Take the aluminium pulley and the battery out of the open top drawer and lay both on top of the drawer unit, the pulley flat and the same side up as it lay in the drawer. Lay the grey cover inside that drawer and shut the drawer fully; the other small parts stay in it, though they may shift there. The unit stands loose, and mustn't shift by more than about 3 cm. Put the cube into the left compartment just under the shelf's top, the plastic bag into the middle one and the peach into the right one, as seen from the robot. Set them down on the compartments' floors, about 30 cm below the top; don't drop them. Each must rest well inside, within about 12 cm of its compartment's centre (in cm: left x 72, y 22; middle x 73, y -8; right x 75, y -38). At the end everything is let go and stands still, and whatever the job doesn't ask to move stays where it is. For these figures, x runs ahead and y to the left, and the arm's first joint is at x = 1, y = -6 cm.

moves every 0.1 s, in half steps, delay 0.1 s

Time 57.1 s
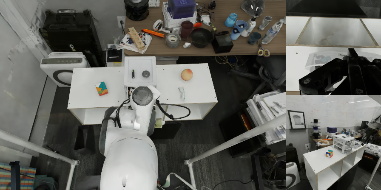C563 R498718340499597525400501494000e492590228

R498504600
R497506588
R498506574
R500506560
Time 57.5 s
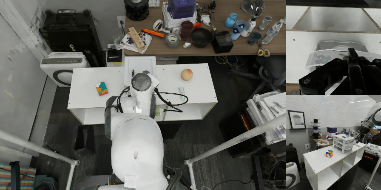C563 R497717353499597526400501494000e496592238

R499506548
R499504538
R500504528
R499504523
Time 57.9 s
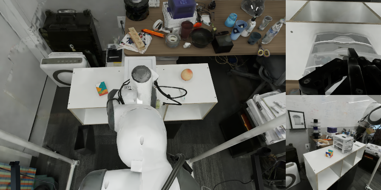C563 R497717361499597525400501494000e498594244

R499504520
R500504516
R500504516
R499504517
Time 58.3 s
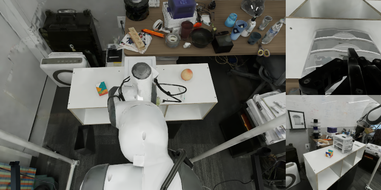C563 R497717363499597525400501494000e498595246

R499504514
R500504510
R498504506
R499504504
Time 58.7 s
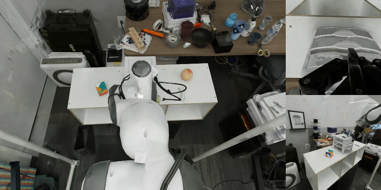C563 R497717365499597525400500494000e499595248

R499504504
R499504504
R499502504
R499502504
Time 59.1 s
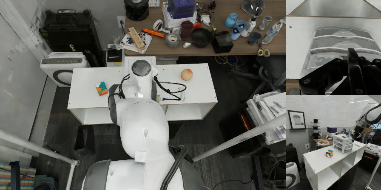C563 R497717365499597524400500495000e499595248

R499500504
hold
hold
hold
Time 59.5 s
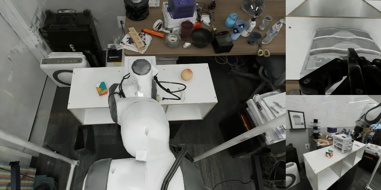C563 R497717365499597523400500495000e499596249

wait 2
R498502477
R494504454
R469506440509496502500
R444506430517492504500
R432502425522488505500
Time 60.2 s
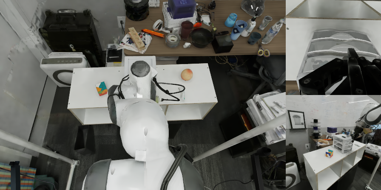C563 R494719364498597525400499494000e499595248

R422500428522486505500
R421500435523486504500
R421500442526486503500
R419506459526486503540
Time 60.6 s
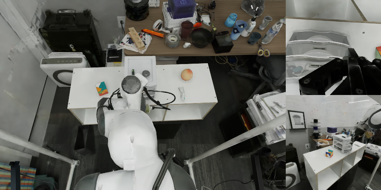C563 R480720359492594534401496488000e495594244

R424512476524486502540
R426516488523486501540
R431526508518486500540
R432534522514486499540
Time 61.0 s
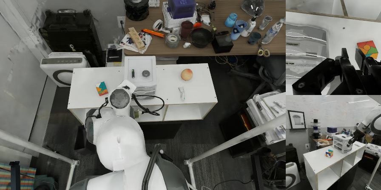C563 R466721357486589544402495479026e492594245

R435540535510486498540
R457530530507492498540
R460530542507492498537
R459530549508492496528
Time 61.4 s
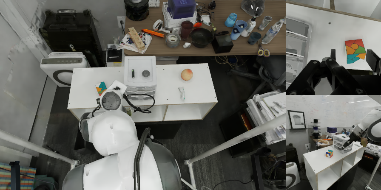C563 R455725361483587547404496472062e489597252

R452532559508490496519
R463526545507492498510
R466528544507494498500
R474526544507494498500
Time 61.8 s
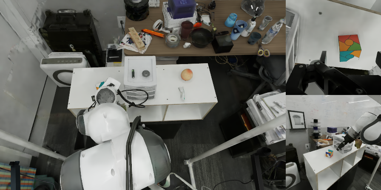C563 R447729368481586548405497468086e486602260

R476524542508494496500
R478520539507494495500
R483518533507494495500
R489512522505496497500
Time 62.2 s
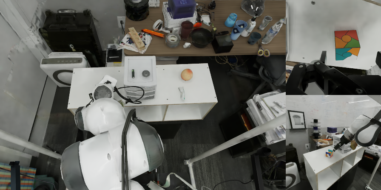C563 R442732374480585548406497466086e483606265

R496510517505496497500
R499508514505496497500
R500508513505496497500
R498508512505496497500
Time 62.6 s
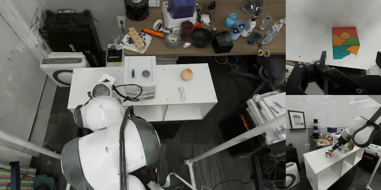C563 R440733377479585549407498464086e482608268

R495508512505496497500
R494508511505496497500
R498506506504496495500
R503504503504496495500
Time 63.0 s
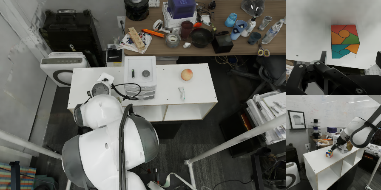C563 R438734379479584549407497464086e481610270

R508502499504498495500
R511500499504498495500
R513500497504498495500
R511500496504498495500
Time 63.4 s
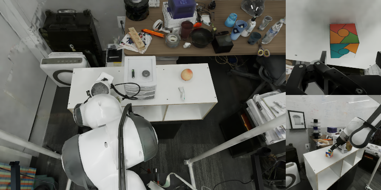C563 R437735379478584549407498463086e481610270

R509500495504498495500
R507500495
R505502491
R504502493
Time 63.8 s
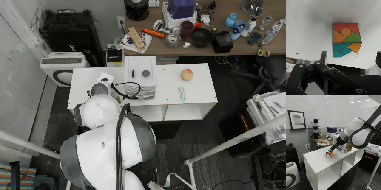C563 R438735380480584550407500463086e480610270

R504500493
R503498497
R501496498
R501496498
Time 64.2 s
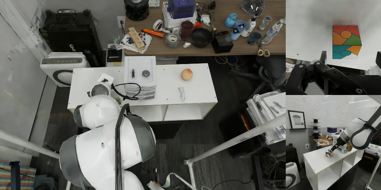C563 R439735379480584550407500462086e479610270

R501496498
R501496498
R500496497
R498496499
R498496499
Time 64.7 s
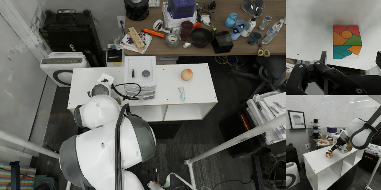C563 R439735379480584551407500463086e479610270

R498496499
hold
hold
hold
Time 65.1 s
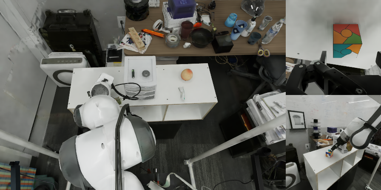C563 R439735379480584551407500463086e479610270

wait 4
R497518510
R495534522
R491558536
R485578553
R480584562
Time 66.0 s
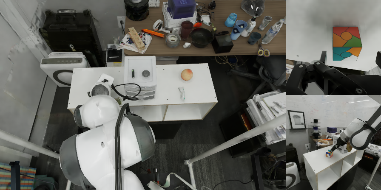C563 R439737379480584550407500463086e479612271

R479584566
R482568560
R485554553
R488536542
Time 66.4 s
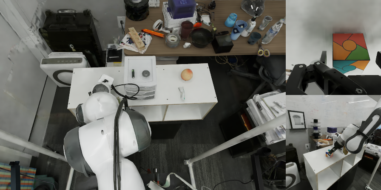C563 R437747384480585548407499463086e477619278

R492524535
R494516529
R498514524
R499514523506500499460
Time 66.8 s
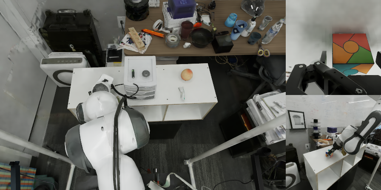C563 R436749386480585549407499463086e476622280

R498516522506500499460
R498516519503500500460
R497512513503500500460
R498506509502500501460
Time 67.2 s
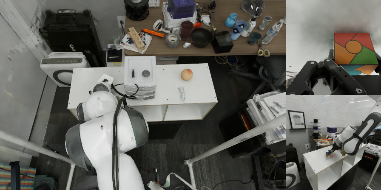C563 R435750388480584550407500463061e476623281

R500504503500500500460
R504488495498500499460
R506470489498500499460
R507446485
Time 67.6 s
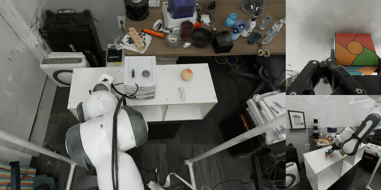C563 R435750389480584551407500463059e475624281

R509420479
R508412475
R510416466
R511438462493500499490
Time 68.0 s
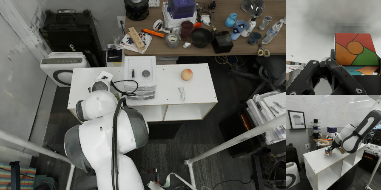C563 R435743391480582553407501463059e476621280

R511460462493500499490
R512474463493500499490
R510482466493500499490
R510484469493500499490
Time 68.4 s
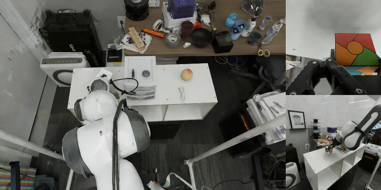C563 R435739390480582553407501462059e477618277

R507480472493500499490
R506478477
R506480484
R503486490
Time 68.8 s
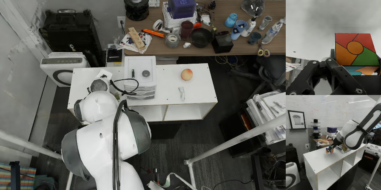C563 R436738387480584551407501462059e477616275

R501496496
hold
R497506503
R496506505
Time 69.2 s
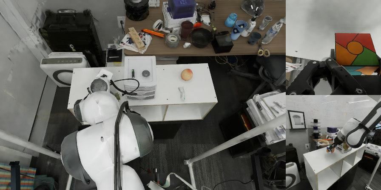C563 R437736386480584550407500462059e478614273

R496504507
R496504507
R496504507
R498504509
R496504507
R498504509
R498502509
R498502509
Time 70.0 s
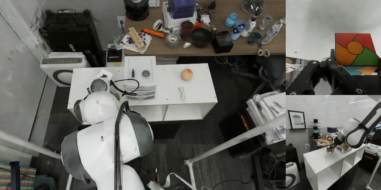C563 R437737385480584550407500462059e478614274

R498500506
hold
hold
hold
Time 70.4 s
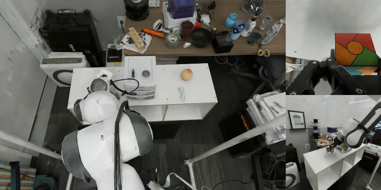C563 R436737386480584550407500462059e478615274

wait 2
R502502473497500497490
R501504449493498496490
R502508419488498495490
R504504394484498494490
R509498380482498493490
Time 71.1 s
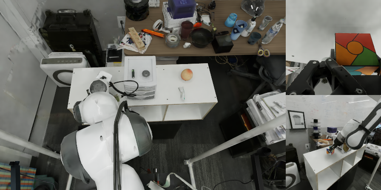C563 R435739382480586548408500462059e478614273

R512490401485500493490
R516488399484500492490
R517490395484500492490
R516494383481498492490
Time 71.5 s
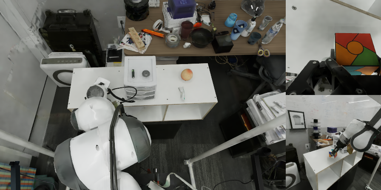C563 R435741370481589542408499461059e477610268

R516492402485500493490
R518502400484500492490
R519510399482500490490
R515520391478498489490
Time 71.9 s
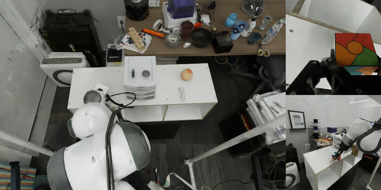C563 R435743358484592535409499460059e476606263

R513514412482498493490
R513526422487502494490
R513540431494504495490
R512558429495504496490
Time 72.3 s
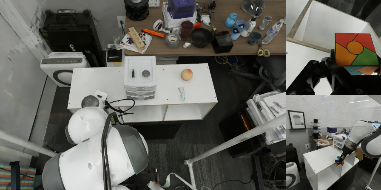C563 R435748348486595528409499459059e475605261

R509548445
R507562464501504498490
R507572479504506498490
R506586487507506498490
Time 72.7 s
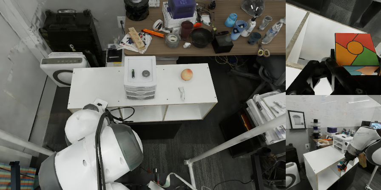C563 R436756340488596526408499460059e472607263

R505572488504506498490
R504576495506506499490
R502578504506506499490
R502588510507506498490
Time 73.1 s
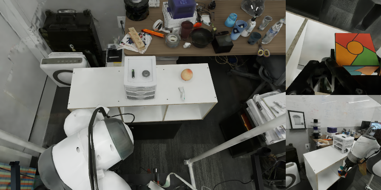C563 R436767337489596527408500462059e466614269

R502572510507506498490
R501578511507506498490
R501582511507508498490
R503590513508508499490
